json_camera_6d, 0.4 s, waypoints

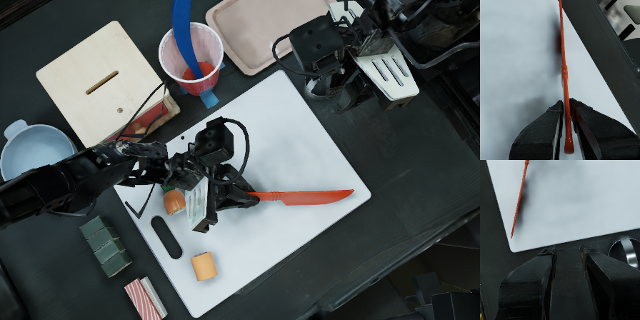R 135 -82 568, -24 50 83, -37 -84 40, 19. L 20 61 662, 86 27 44, 8 78 -62, 3. Camera 704, -1 -14 -99
{"right": {"position": [0.135, -0.082, 0.568], "rotation": [-0.898, 0.212, -0.386, -0.368, -0.841, 0.396], "gripper": 0.019}, "left": {"position": [0.020, 0.061, 0.662], "rotation": [0.506, -0.569, -0.648, 0.076, 0.778, -0.624], "gripper": 0.003}}

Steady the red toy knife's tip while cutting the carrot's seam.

{"right": {"position": [0.135, -0.081, 0.570], "rotation": [-0.901, 0.214, -0.377, -0.366, -0.842, 0.396], "gripper": 0.020}, "left": {"position": [0.020, 0.061, 0.662], "rotation": [0.507, -0.564, -0.652, 0.073, 0.781, -0.620], "gripper": 0.000}}
